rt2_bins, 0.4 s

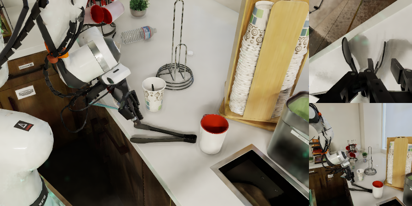R 437 32 47, 9 -52 -85, 84 50 -22, 34. Camera -74 -494 768, 56 50 -66, 66 -75 0

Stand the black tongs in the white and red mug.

0 128 124 122 127 128 127 159
